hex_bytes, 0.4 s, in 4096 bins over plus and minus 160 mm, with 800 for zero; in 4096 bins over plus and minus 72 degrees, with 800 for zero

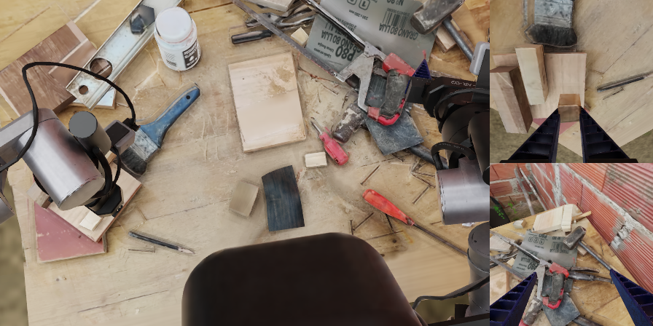R 324 870 332, 12 57 81, 99 1 -15, 103. L -246 1021 159, 0 100 1, 81 0 -58, 26. Camera 1117, 0 98 21, 100 0 0

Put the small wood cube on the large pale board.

8008008008008008000008067FB992800800800FFF
